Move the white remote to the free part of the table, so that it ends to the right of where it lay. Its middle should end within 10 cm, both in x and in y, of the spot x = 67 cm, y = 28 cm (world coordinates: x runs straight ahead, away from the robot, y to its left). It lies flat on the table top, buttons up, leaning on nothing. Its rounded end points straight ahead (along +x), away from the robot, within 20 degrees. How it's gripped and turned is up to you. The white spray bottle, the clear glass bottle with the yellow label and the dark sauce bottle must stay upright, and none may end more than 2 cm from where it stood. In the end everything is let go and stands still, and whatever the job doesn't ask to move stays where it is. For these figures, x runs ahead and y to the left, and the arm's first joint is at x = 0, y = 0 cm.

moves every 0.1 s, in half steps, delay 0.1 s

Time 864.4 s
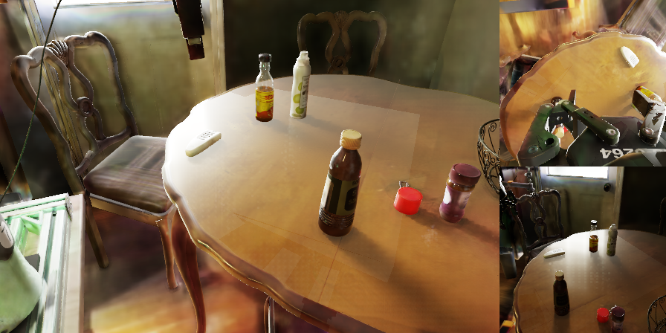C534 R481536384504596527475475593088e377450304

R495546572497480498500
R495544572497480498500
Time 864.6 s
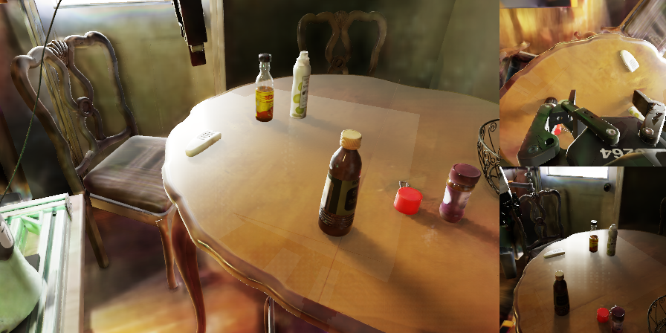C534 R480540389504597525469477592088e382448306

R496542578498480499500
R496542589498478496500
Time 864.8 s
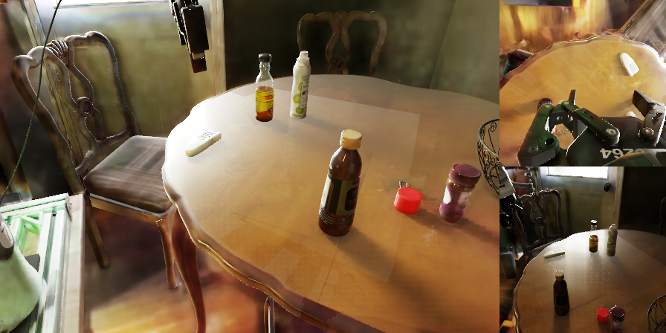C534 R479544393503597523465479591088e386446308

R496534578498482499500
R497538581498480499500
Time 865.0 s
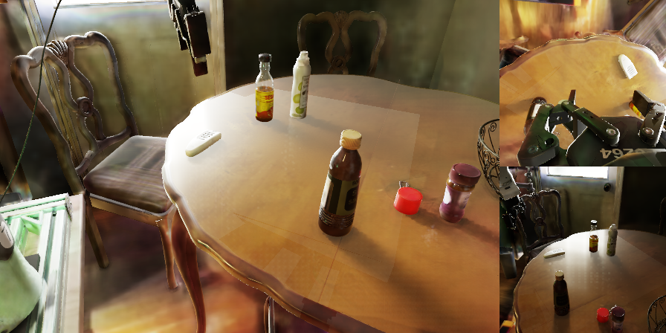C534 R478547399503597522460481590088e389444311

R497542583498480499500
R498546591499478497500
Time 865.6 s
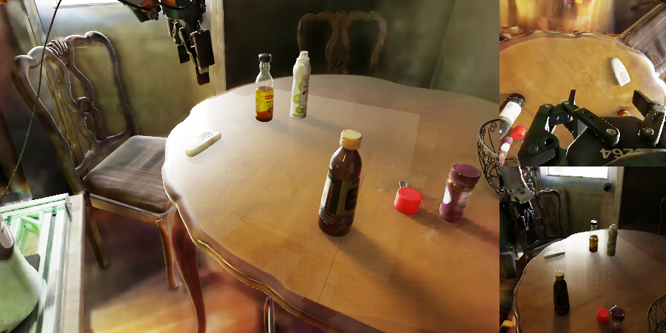C534 R475557414502598520449484584088e402441322

R500542575498480496500
R499546577498480496500
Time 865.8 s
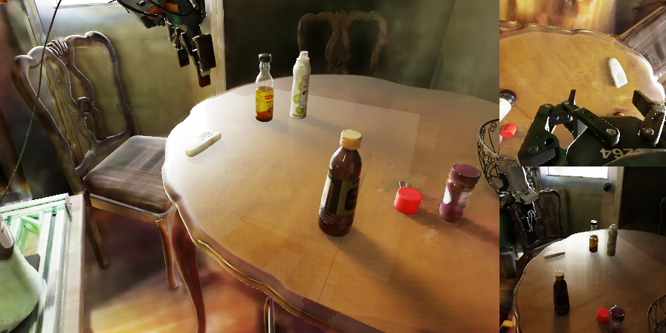C534 R474561419503598520444485582088e406441326

R501548578498480496500
R500552587496478495500
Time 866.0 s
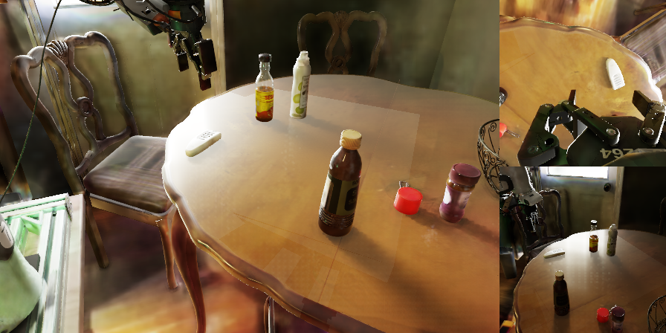C534 R474564423503598519440486579088e411441330

R500544575498484496500
R498548579498484496500
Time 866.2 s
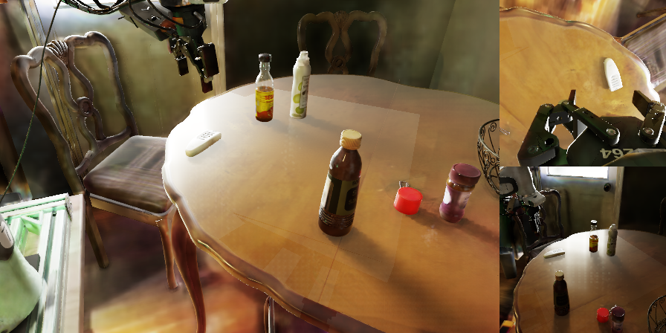C534 R473568428503598518435488575088e415441334

R498552582498484496500
R495558587498482496500
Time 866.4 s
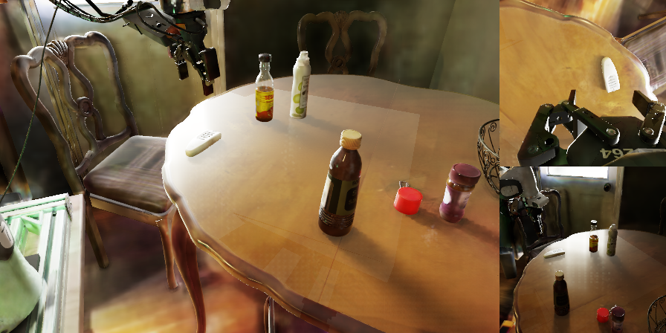C534 R473571433503598517432489572088e420442338

R497548576499488497500
R496554578499486497500
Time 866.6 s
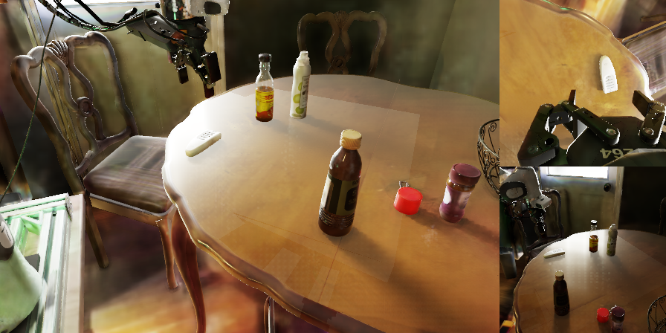C534 R472575437504599516428491569088e424444342

R498558579499486494500
R495564584499484494500
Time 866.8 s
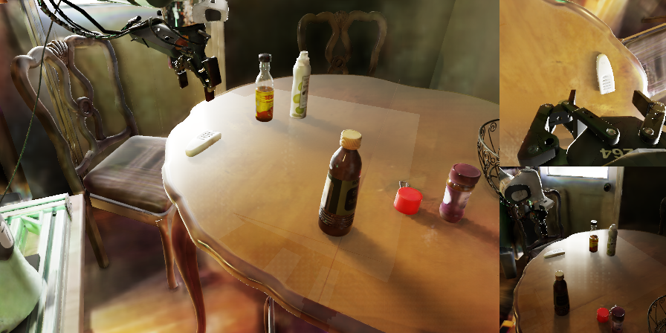C534 R471579442504599516425492566088e429446346

R498554572500488496500
R502556565500486496500
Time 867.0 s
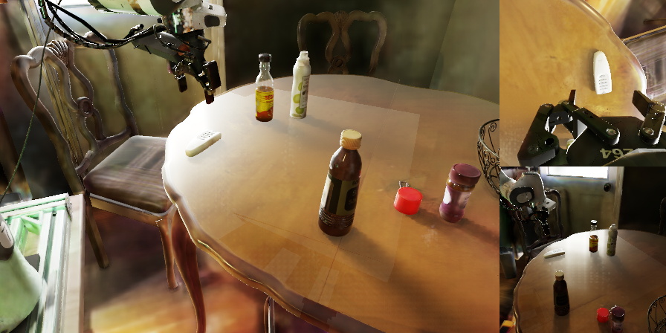C534 R470583447504599516422494562088e433448351

R507552556499486494500
R509548550499486494500
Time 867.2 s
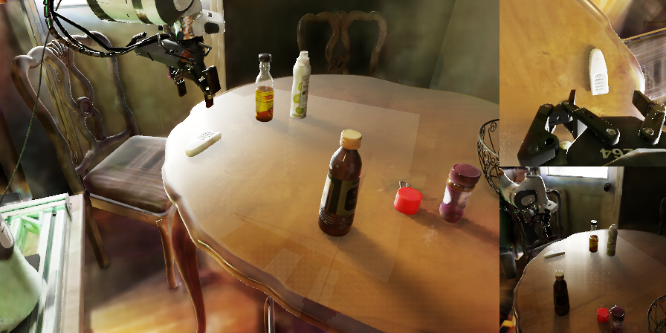C534 R469588450504599515419494559088e436451355

R506542546499488494500
R507530538500492496500
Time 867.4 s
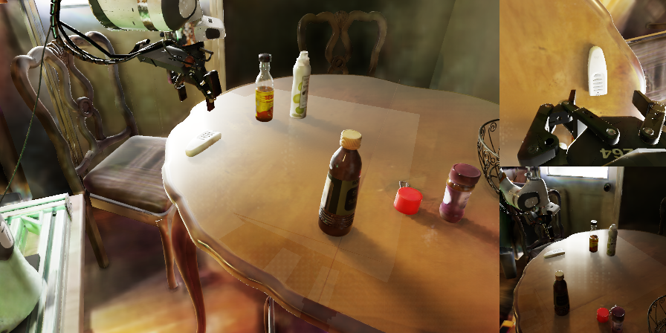C534 R469591453505599515417496555088e439454358

R509526531500492496500
R510522525501492494500
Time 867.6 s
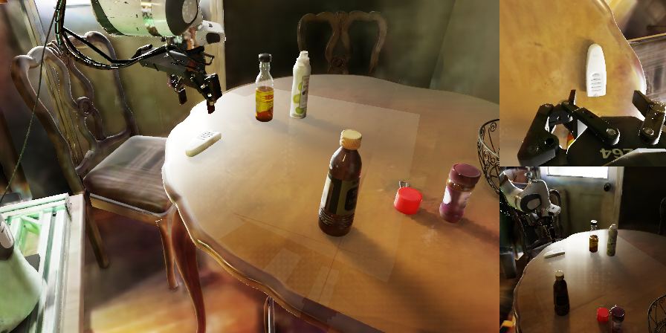C534 R468594455505599515415496553088e440456360

R511520521500492493500
R510520518500492493500
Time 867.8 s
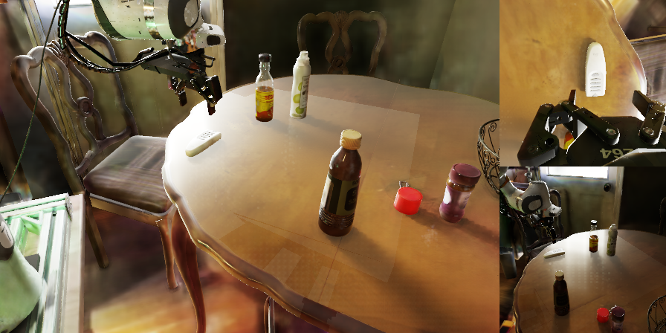C534 R468596456505599515414497551088e441457362

R508520517501492494500
R508518517501492494500
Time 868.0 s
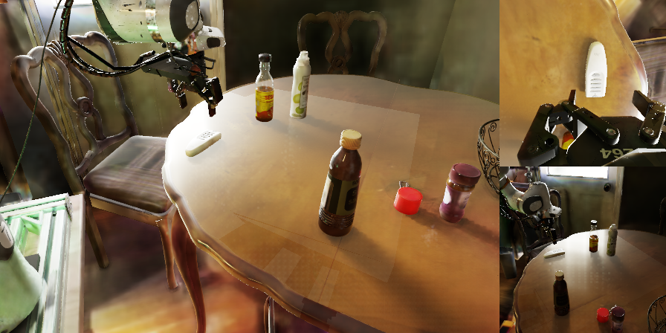C534 R468597457506599514413498549088e441458363

R509516515500492496500
R509510515500494496500
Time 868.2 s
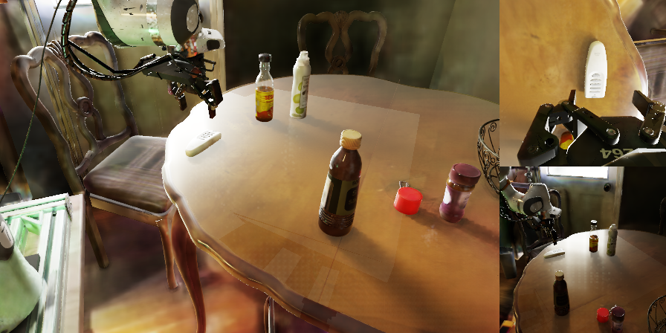C534 R468599457506599514412499547088e442458364

R510506514
R511502512
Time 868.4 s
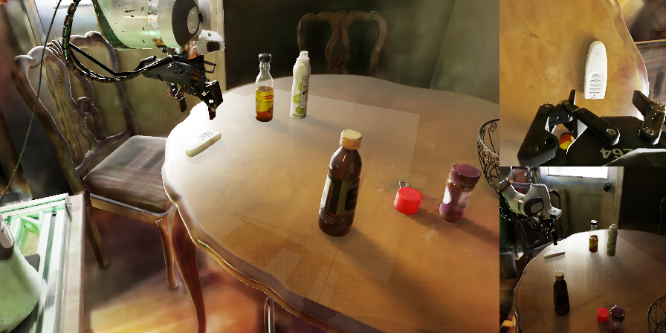C534 R468599457506599514411499546088e442459364

R510500511
R510498511
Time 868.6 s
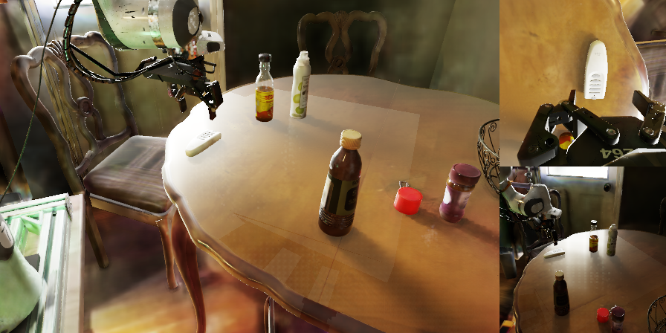C534 R468600458506599514411499546088e442459365

R510498511
R509500508
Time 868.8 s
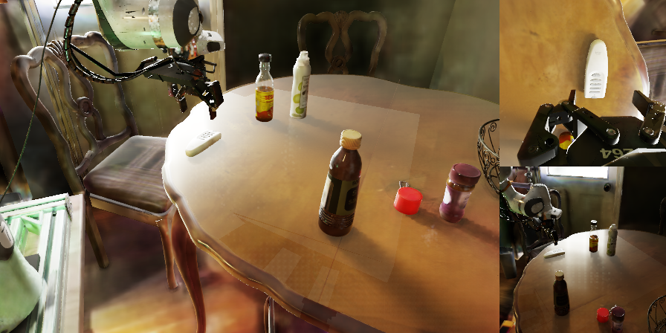C534 R469600458507599514411500545088e442459365

R506500506
hold
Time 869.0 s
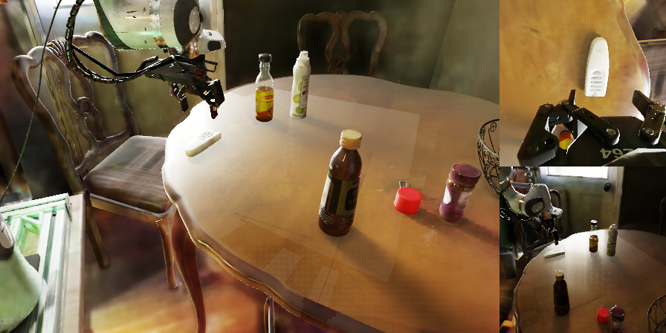C534 R469599459508599515411500545088e442460365

hold
hold
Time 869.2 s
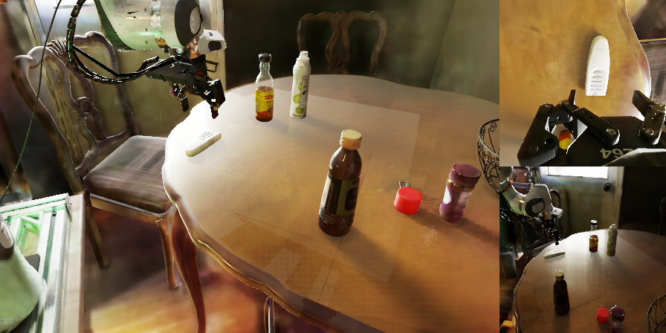C534 R470600459508599515411500545088e442460365

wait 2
R499530502493502503500
R499556506489502507500
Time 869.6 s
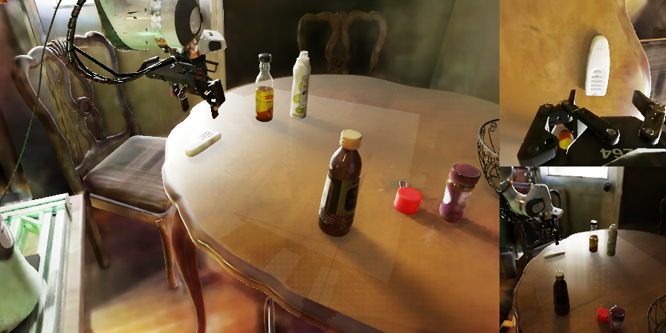C534 R470600459508599515411500545088e443460366

R497574508483502508500
R499578506479502511500
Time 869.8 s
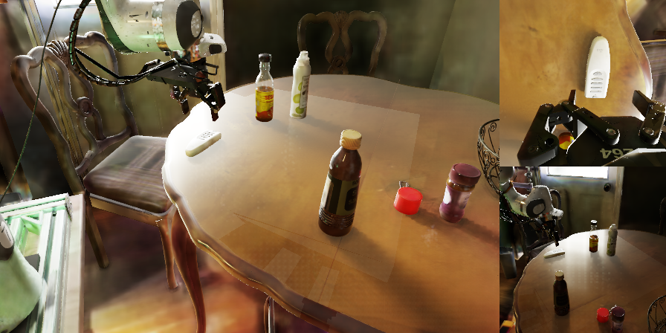C534 R469603459507599513411500545088e444462368

R500568507476502511500
R501554506478502512500
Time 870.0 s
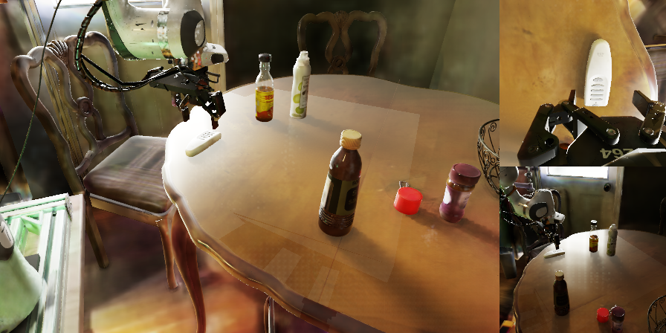C534 R469609459504600509411500545088e446466371

R501534506483500508500
R496526502489500507500
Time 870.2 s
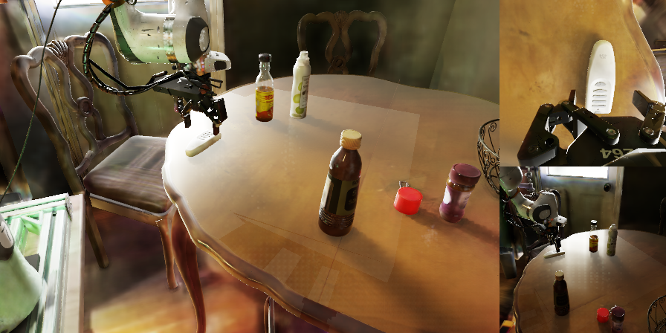C534 R470613459503600504411501546088e448469373

R492520497494500506500
R490518494494498506500
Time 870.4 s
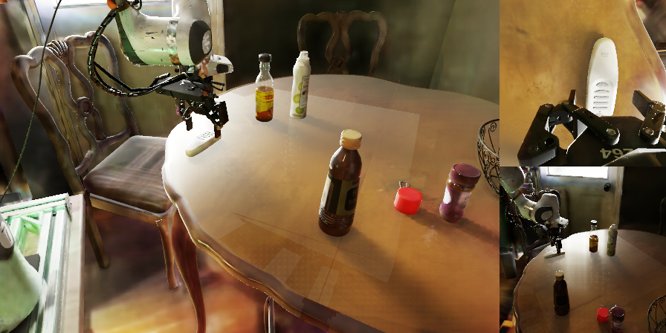C534 R470615460502600502411501546088e449471375

R493516493495498504500
R494516491
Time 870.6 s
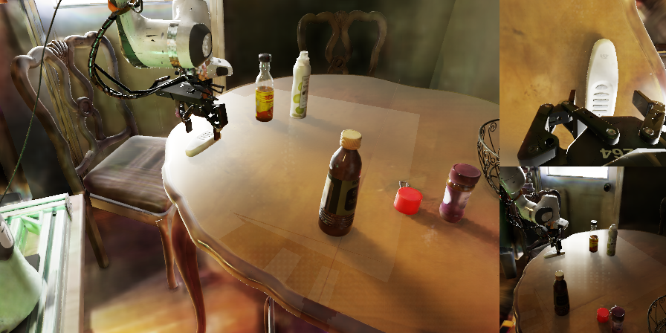C534 R470617460502600502411501546088e449472375

R494516491
R495512492
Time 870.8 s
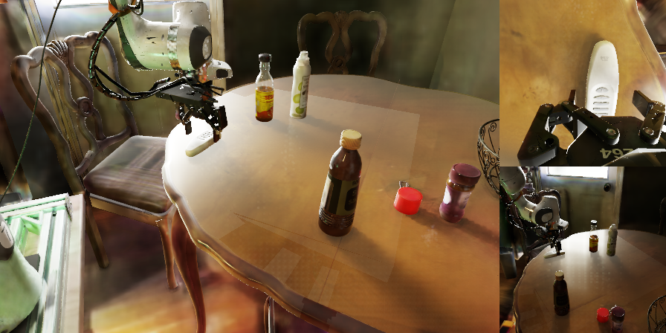C534 R469618459501600501411501546088e449473376

R496508495
R497504498
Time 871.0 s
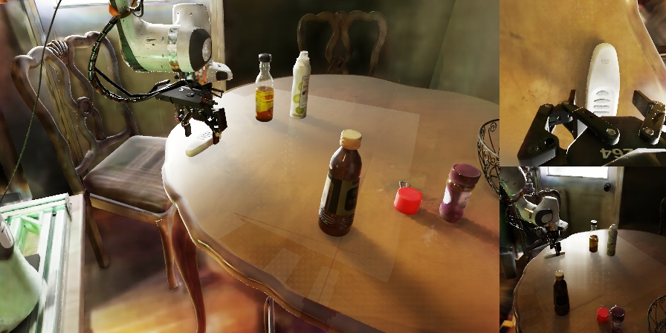C534 R469619458501600500411501546088e449473376

hold
hold
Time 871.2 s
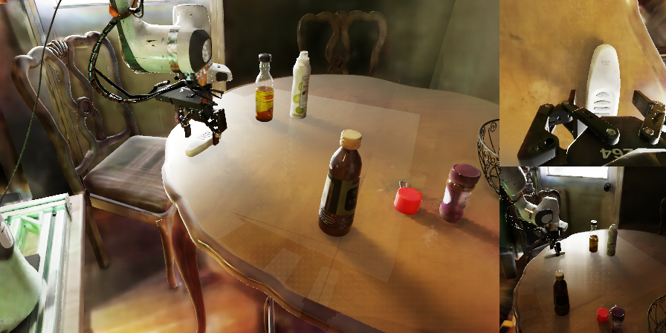C534 R469620458501600500411501546088e449474376

R497498501501500503460
R498498499501500503460
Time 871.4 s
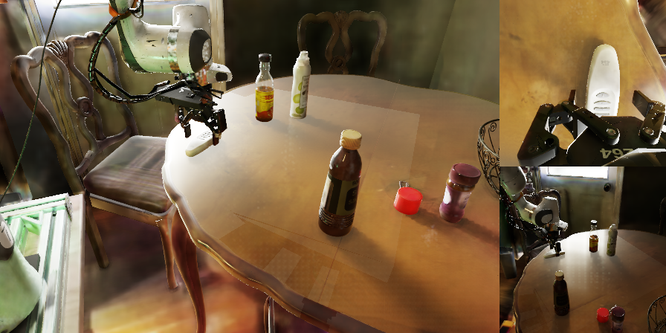C534 R469620458501600500411501546087e449474376

R498500499501500503460
R498500499501500503460
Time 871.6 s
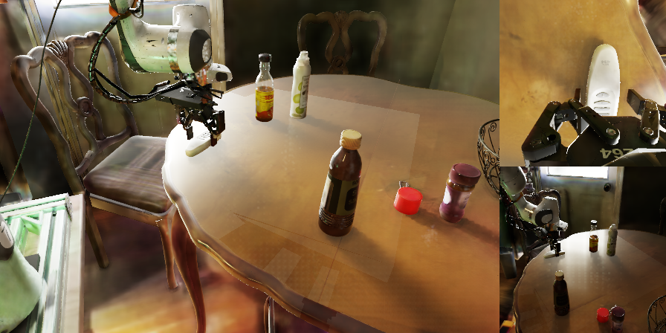C534 R469620458501600500411501546070e449474376

R498500499499500502460
R498500499499500502460
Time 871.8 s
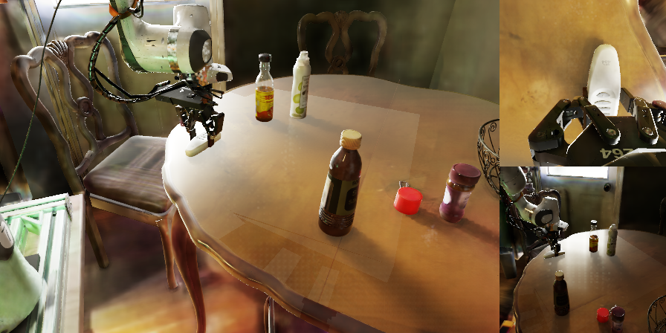C534 R469620458500600500411500546052e449474376

R498500499500500500460
R498500499500500500460
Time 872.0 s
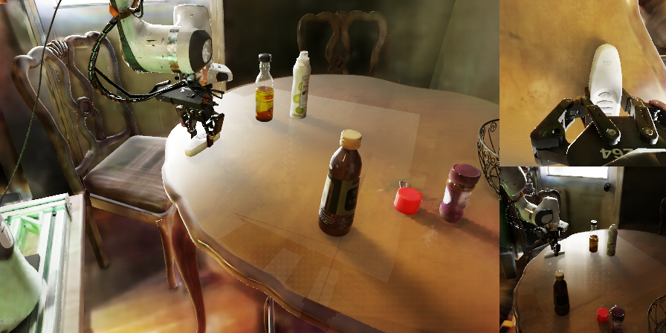C534 R469620458500600500411500546048e449474376

R498500499500500500460
hold
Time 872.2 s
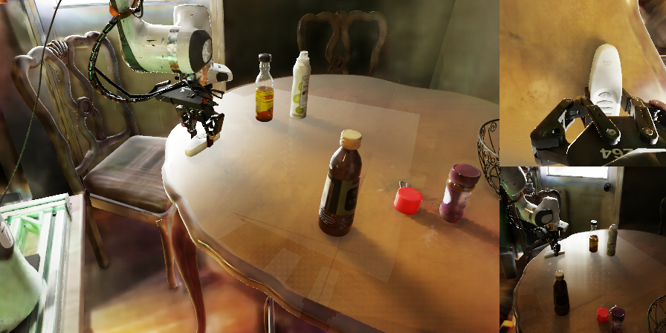C534 R469620458500600500411500546048e449474376

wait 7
R498484499
R498468499
R501460498500484500490
R505454496500468500490
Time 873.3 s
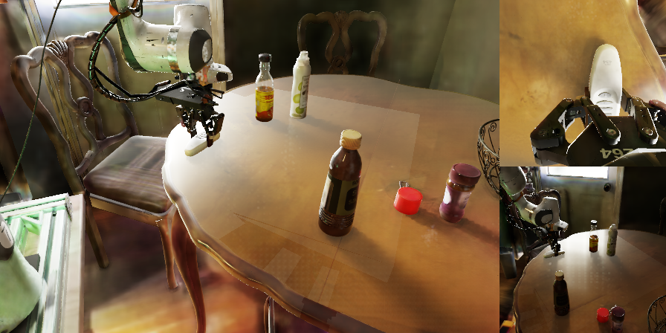C534 R469619459500600500411500545048e449473376

R514456492498456499490
R521460485497450501490
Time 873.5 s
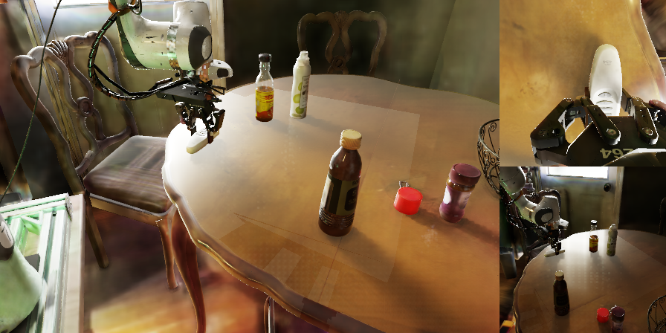C534 R469617460500600501407500537048e449473376

R536464480496446500490
R544466478496446500490
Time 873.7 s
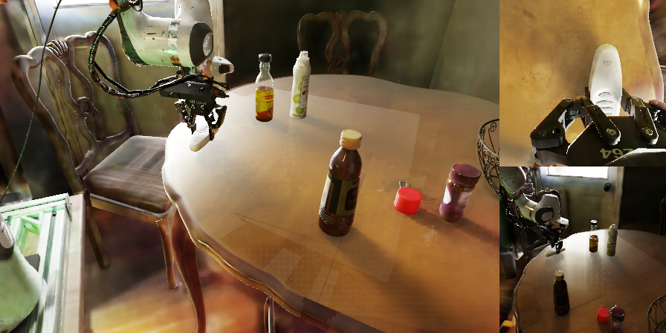C534 R470616460500600502403499525048e450472374

R556468478497444498490
R564468481497444498490
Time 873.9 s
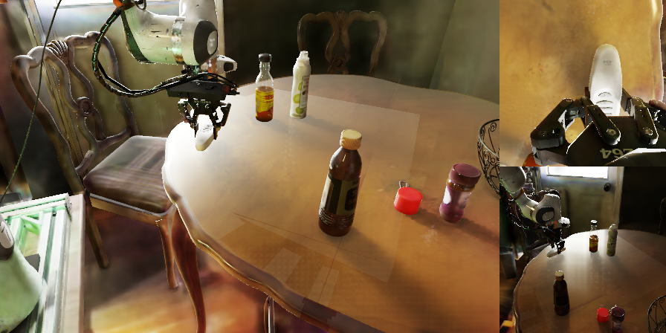C534 R473615459499600502401499512048e452471373

R573470482497444498490
R578472485497444498490
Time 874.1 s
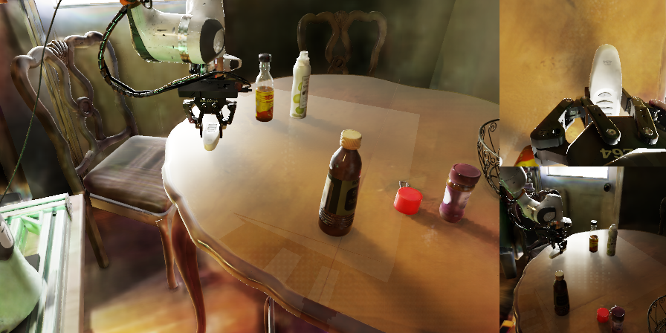C534 R477613457499600502400499498048e454471371

R584474487497442498490
R586480488497442498490
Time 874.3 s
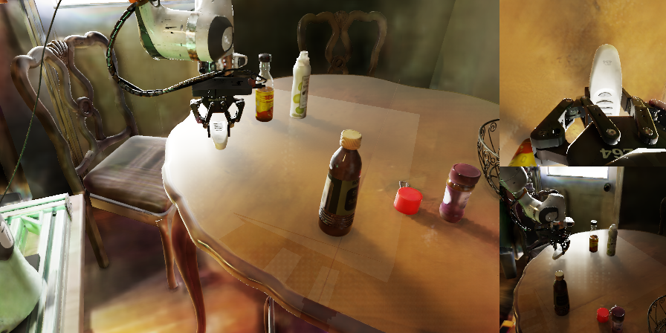C534 R482612456499600501401499484048e456471369

R589486490497442498490
R592490492498444499490
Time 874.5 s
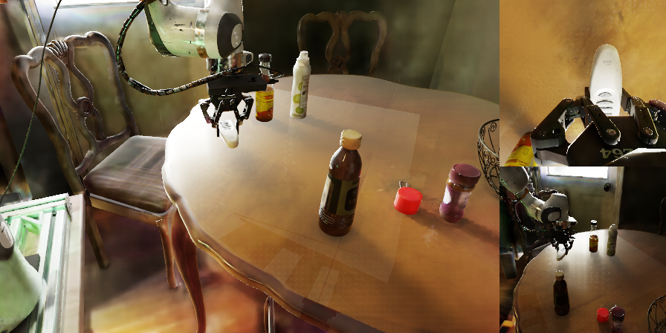C534 R488610455499600501405500470048e458472367

R595492491498444499490
R599494493498444499490
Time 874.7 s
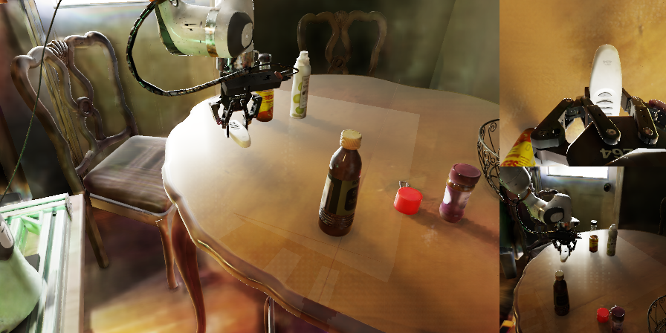C534 R494610453499600501410500456048e461473365

R601494493498444499490
R600496494498444499490
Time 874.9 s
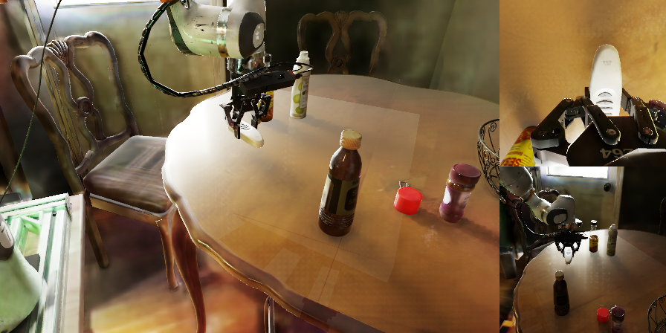C534 R501610452499600501417500444048e464475364

R600496494498444499490
R600498494498444499490
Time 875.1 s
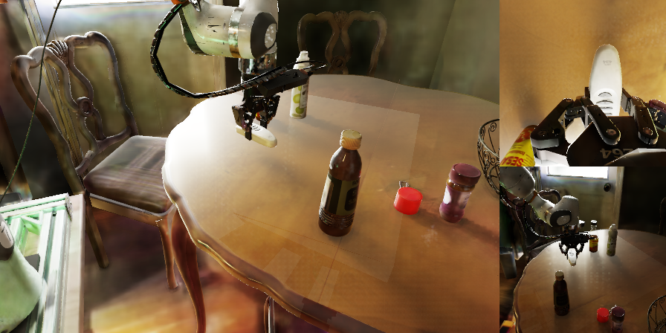C534 R507610451500600501426500433048e466477363

R598500495498444499490
R598500495498444499490
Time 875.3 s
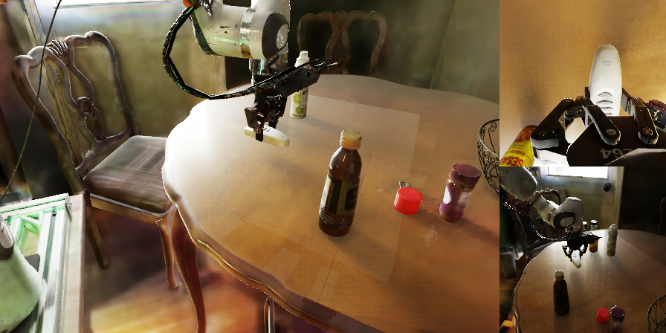C534 R514610450500600501436500423048e469479362

R593502495498446499490
R592502496500446500490
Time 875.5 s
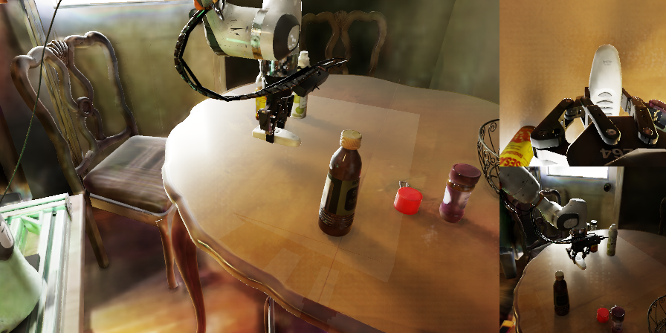C534 R520610450500600500448500414048e472482361

R588504496500446500490
R583504495500446500490
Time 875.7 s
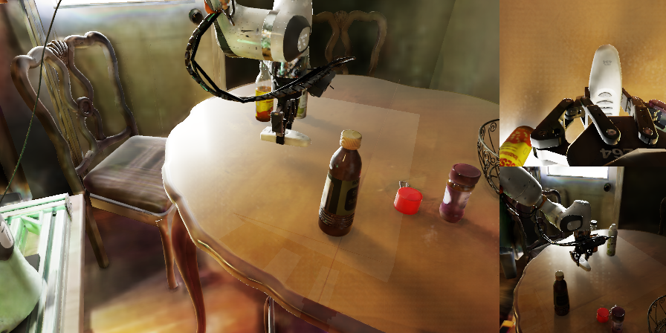C534 R525611449500600500461500408048e474485360

R576506496498446499490
R571506495498446499490
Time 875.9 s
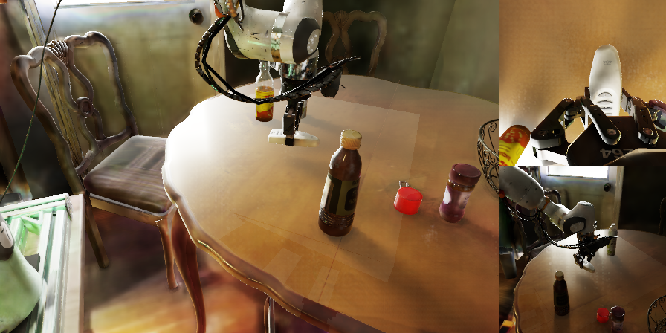C534 R530612448500600501474500403048e476488359

R563506497498446499490
R556506497500446500490
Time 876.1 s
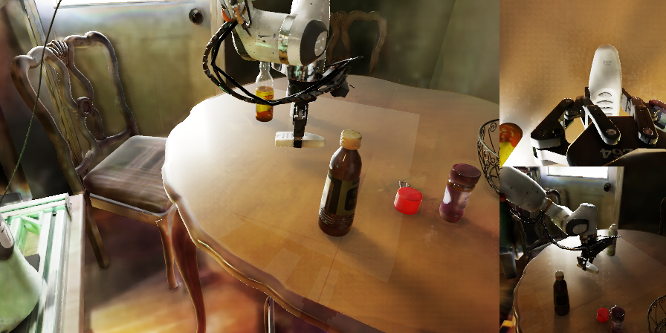C534 R534613448500600500488500401048e478491359

R546508498500446500490
R540510497500446500490
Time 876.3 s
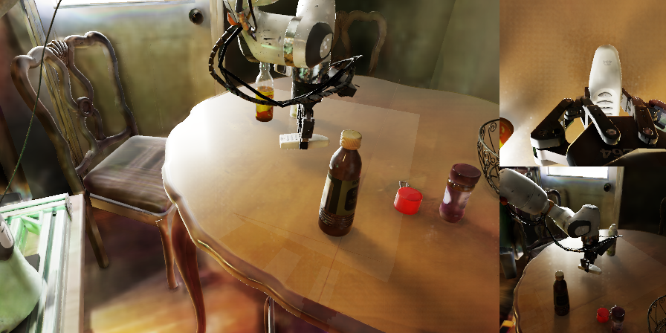C534 R537614448499600500503500400048e479493359

R533512497498446499490
R525514497498448499490
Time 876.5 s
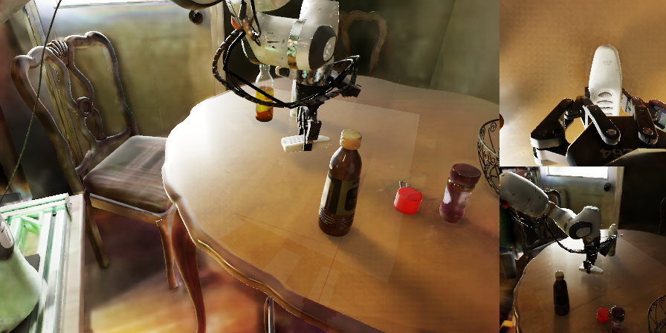C534 R538615448499600500517501401048e480496359

R521506497498464499490
R519506496500480500490
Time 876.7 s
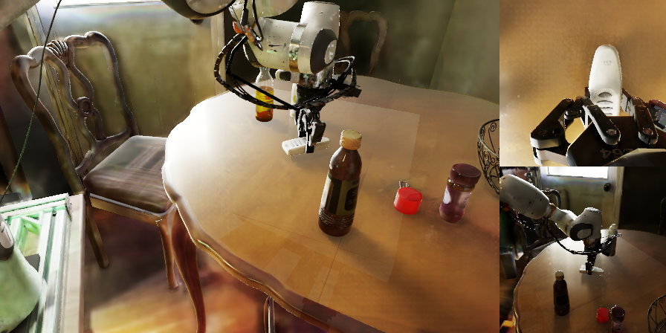C534 R539617448499600500530500405048e480497359

R520504494500492500490
R521504492
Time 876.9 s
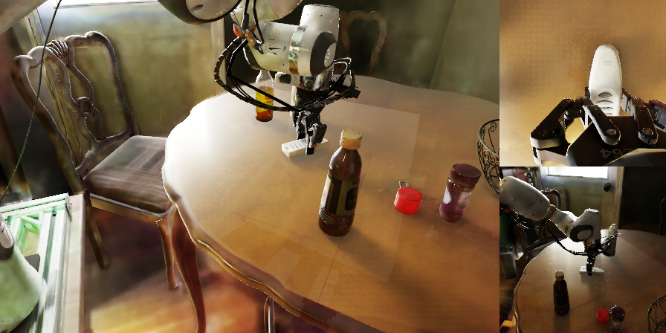C534 R539618448499600500535501406048e481499359

R518506490
R515506491
